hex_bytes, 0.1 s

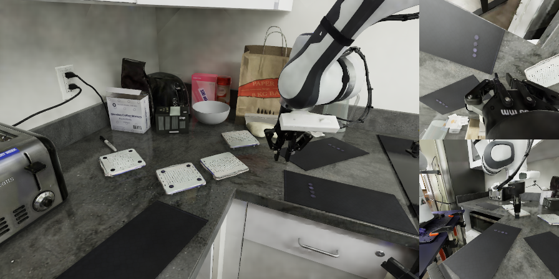R 228 379 636, -3 100 9, -100 -3 0, 28. Camera 447, 1 46 89, 100 -3 0

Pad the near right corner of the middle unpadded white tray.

83B74D7FE80A824871AF1
